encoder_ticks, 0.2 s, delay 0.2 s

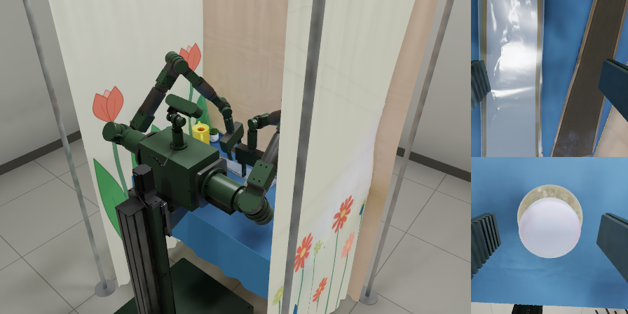R joints 34 96 -34 -91 129 58 72, 354 -77 126, 0 0 -100, 6 -100 0, 74. L joints -53 104 75 -102 12 -26 52, 514 155 84, 27 4 -96, 96 11 27, 86. Camera -865 -1010 1289, 63 53 -56, 64 -76 0
2433,3140,1657,1009,3521,2706,2862,74,1440,3234,2904,890,2188,1750,2645,86

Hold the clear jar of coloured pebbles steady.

2434,3140,1657,1004,3521,2706,2862,74,1437,3251,2901,778,2254,2027,2514,86
